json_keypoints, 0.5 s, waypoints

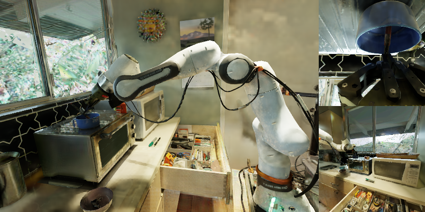R 818 190 330, 74 17 -66, -23 97 0, 7. Camera 193 758 508, 37 -90 -22, -93 -37 -5
{"arm": {"points": [730.2, 169.4, 409.1, 821.4, 176.7, 330.4, 815.3, 202.8, 330.3]}}

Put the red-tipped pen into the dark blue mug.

{"arm": {"points": [730.1, 169.4, 409.1, 823.0, 170.2, 330.4, 813.8, 209.4, 330.3]}}
